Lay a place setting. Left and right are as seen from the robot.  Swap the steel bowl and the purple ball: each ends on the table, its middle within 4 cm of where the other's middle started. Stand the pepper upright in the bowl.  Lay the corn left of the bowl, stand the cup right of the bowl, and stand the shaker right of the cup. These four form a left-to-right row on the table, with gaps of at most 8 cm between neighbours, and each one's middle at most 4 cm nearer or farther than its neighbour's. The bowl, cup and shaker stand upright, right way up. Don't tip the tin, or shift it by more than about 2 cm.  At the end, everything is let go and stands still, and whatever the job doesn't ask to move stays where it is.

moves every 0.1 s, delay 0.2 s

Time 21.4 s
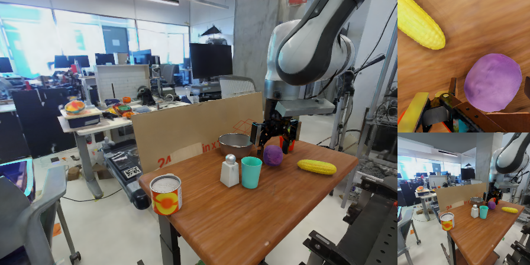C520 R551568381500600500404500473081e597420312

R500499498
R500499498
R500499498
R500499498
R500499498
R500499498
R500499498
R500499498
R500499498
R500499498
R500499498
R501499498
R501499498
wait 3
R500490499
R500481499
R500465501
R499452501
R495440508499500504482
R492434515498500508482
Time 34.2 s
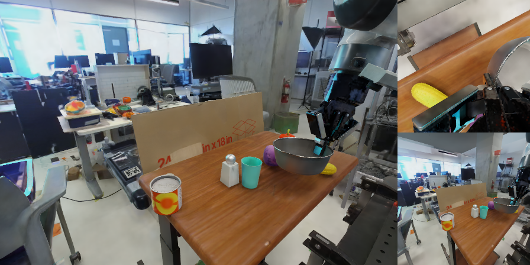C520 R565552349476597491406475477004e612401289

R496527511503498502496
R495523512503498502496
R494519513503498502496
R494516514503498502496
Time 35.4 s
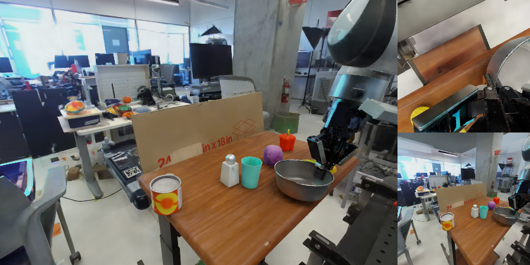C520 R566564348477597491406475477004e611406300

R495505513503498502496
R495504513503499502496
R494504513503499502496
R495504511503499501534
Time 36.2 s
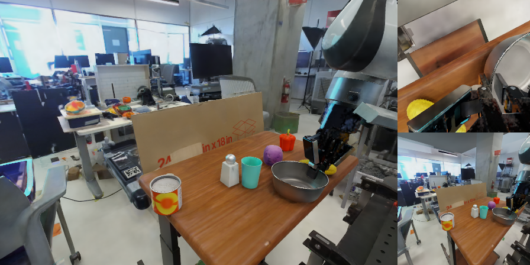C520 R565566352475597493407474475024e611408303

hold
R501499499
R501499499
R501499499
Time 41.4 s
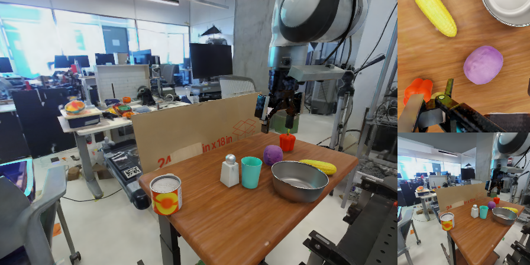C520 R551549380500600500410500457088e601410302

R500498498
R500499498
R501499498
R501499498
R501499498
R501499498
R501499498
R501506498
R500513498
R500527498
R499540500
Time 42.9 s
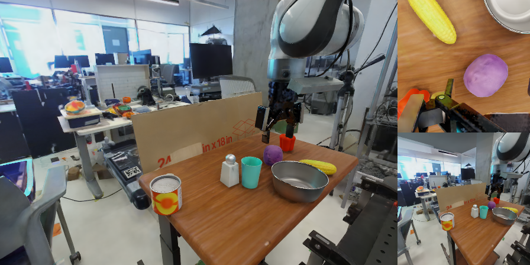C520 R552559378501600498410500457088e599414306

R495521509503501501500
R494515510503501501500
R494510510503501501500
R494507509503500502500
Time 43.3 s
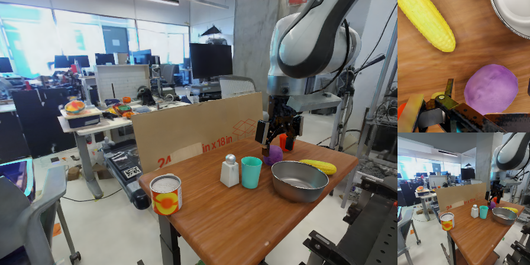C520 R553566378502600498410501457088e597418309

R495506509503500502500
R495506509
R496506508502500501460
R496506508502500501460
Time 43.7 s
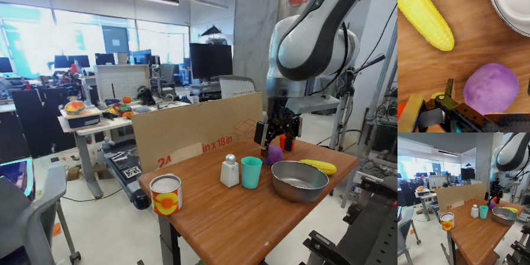C520 R552566378501600498410501457088e596418310

R497506507502500501460
R497505505501500501460
R498503503501500501460
R499501501500500500460
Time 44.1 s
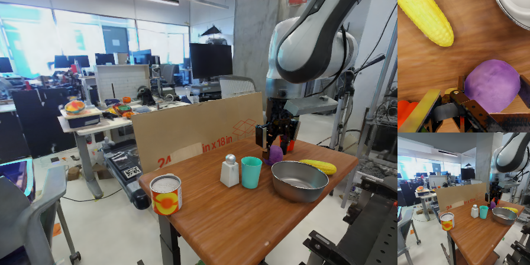C520 R552567380500600500410500457055e596419311

R500500500500500500460
R500500499500500500460
hold
hold
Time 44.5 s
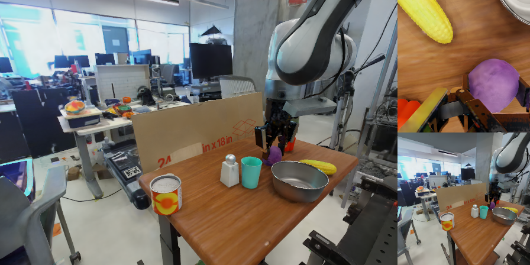C520 R551567380500600500410500457055e596419311

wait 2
R501493499
R501487499
R501476499
R501465499
R501467497
R503473494
R504482491
R504488489497500499490
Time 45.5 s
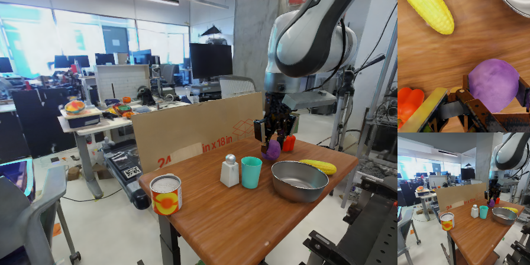C520 R550562383499600503410501457055e597417309

R504491489497500499490
R504491489497500499490
R503491491
R502492493
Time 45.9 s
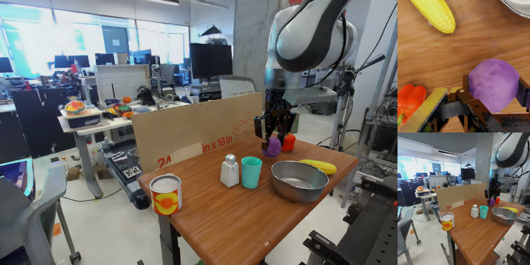C520 R551561382500600502410501457055e597416308

R501495495
R500498497
hold
R499502501
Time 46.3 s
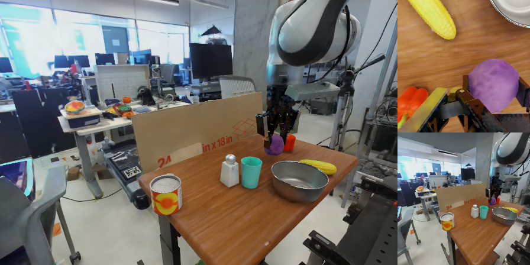C520 R551558380501600501410501457055e598415306

R499502502
R500502502
R500502503
R500502502
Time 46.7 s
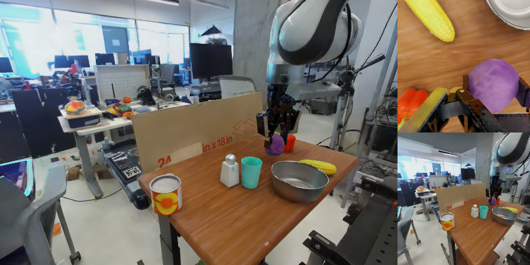C520 R551558379501600500410501457055e598414306

R499502502
R499502502
R499502502
R495497505
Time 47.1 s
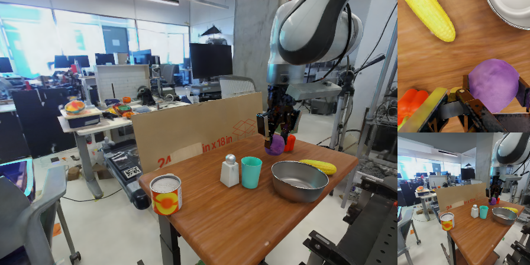C520 R552558379500600500409500458055e598414306

R490492508
R479490516
R469490523
R461494528
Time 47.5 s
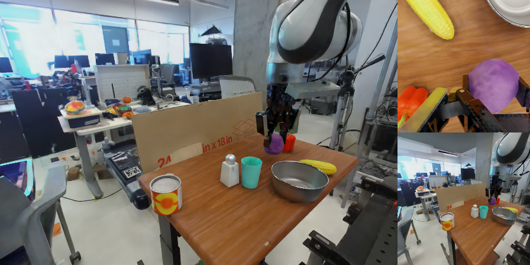C520 R550557381500600500410500457055e598415307

R457501532
R460506529
R462515528
R466519525500503499490
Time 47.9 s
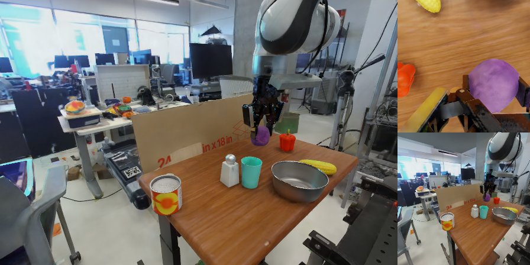C520 R540554388499600500411499455055e595418309

R471520522500503499490
R479522517500503498490
R485522513500503498490
R489520510500503498490
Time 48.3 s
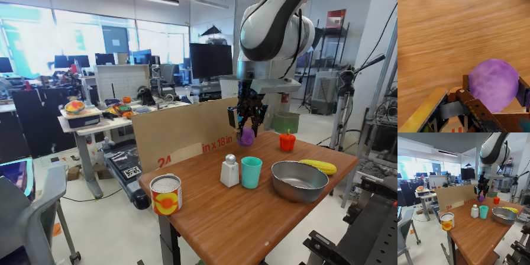C520 R532558393498600500411498455055e591425314

R492517508501503498490
R493514507501503498490
R494512506501503498490
R495511505502503498490
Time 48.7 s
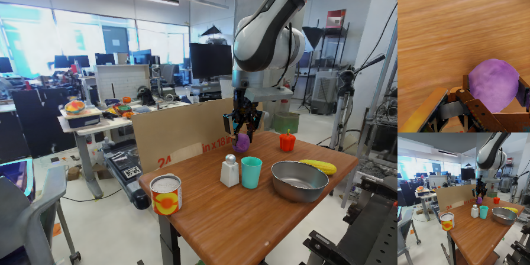C520 R530563394498600499411498455054e589430317

R496510505502503498490
R496509505502503498490
R496509506502503498490
R496507506503503498490
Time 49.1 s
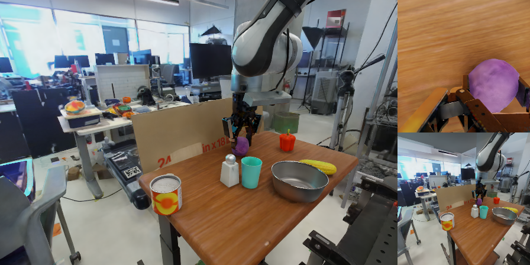C520 R530566394499600498411498455054e588431318

R496505506503503498490
R496504506503503498490
R496503506503503498490
R497503506503503498490
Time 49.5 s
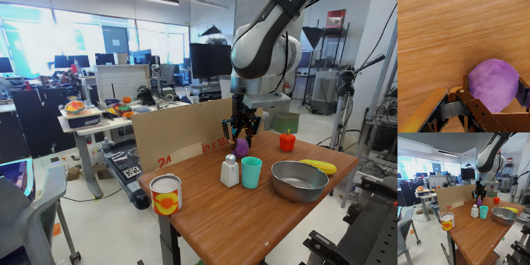C520 R530567394499600497411498455054e588432318

R497503506503503498490
R498503506503502499528
R499502505502501499528
R500502504502500499528
R501501503501500500521
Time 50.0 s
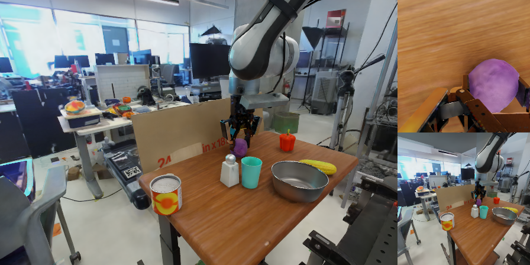C520 R529567395500600499410499457061e586433318

R501500502501500500512
hold
hold
hold
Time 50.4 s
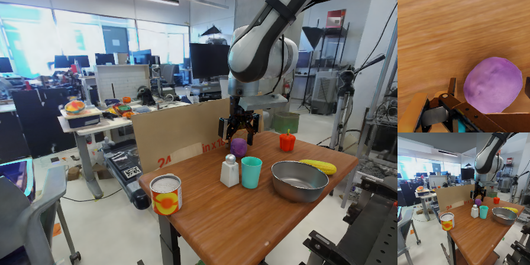C520 R529568395500600500409500458082e586434318

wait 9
R501490499
R501481499
R502464499
R505449497
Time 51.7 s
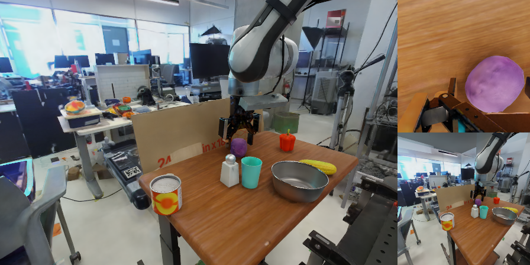C520 R529567396500600501409500458082e586432317

R520439496498502499500
R533434495497503499500
R546450495497504499492
R552468494496504499492
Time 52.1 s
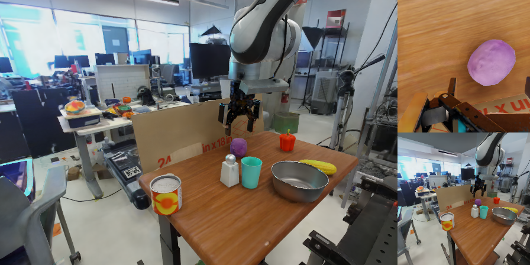C520 R531552400499600503409501459082e590426314

R554484493496504499494
R539494490496501500500
R537498492496501500500
R537499494497501501500
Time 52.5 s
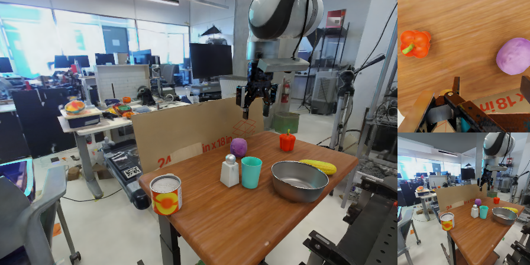C520 R546544402501600503406502465074e596419311

R541499497497501501500
R533498497498500502500
R530498498498501503500
R525498498499501503500
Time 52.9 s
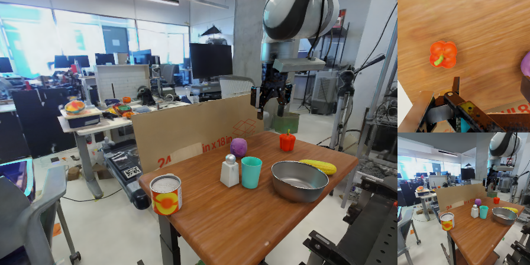C520 R557545403503600501405503468075e600417311

R523499497499501503500
R520499497499500503500
R516499497499500503500
R512499496499500503500
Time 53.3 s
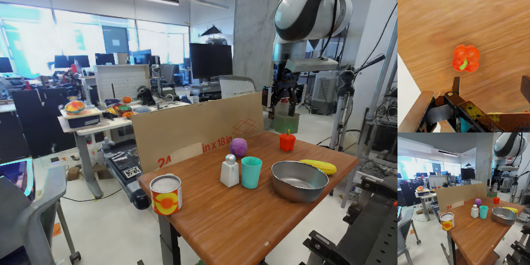C520 R565545404503600501404503471075e603416311

R509500496499500503500
R508500496499500503500
R508501496499500503500
R508501497499500503500
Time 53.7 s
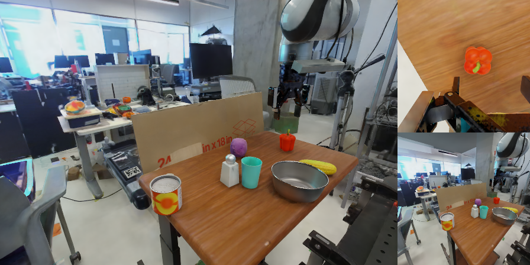C520 R569546405503600501404503473075e604416311

R507501497499500503500
R504500496499500503500
R501499496499499503500
R499499496499499503500
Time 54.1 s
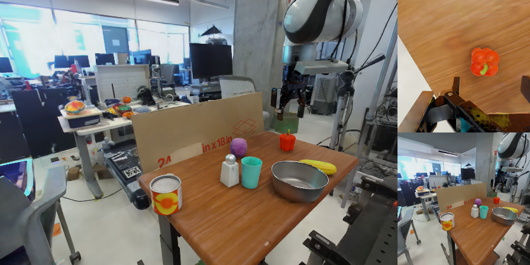C520 R572546405503600501403503475075e605416311

R498498496499498503500
R498498496499498503500
R499498496499498503500
R499498496499498503500
R500498497
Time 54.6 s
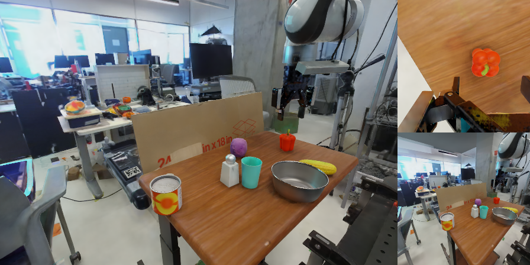C520 R572546405501600500403502474075e605416311

R500499498
hold
hold
hold
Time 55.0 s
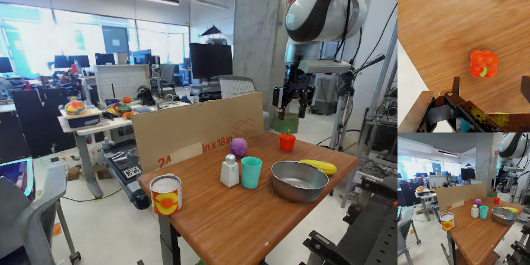C520 R572546404500600500404500473075e605415310

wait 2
R499507500
R499515500
R499529500
R498541501
R498546503
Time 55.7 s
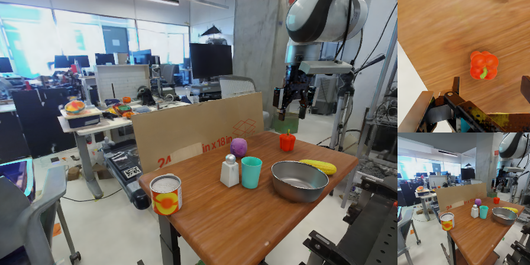C520 R572548403499600500404500473075e605416311

R498546504
R498538505
R497530506
R497521508
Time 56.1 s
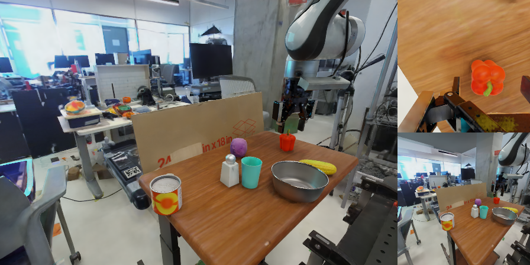C520 R572559402499600500404499473075e604420315

R496515509
R496510509
R496508509
R497507509
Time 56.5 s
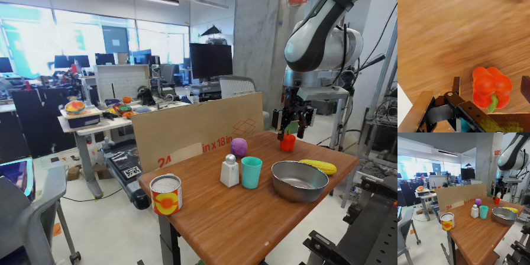C520 R572563402499600500404499473075e603422317

R497506508
R497507508500501499460
R496507508500501499460
R497507507500501499460
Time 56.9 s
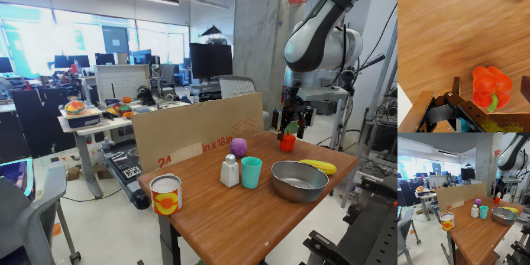C520 R572563402499600500404499473072e603423317

R497505505500501499460
R498503502500501499460
R500501500500501499460
R501501498499501499460
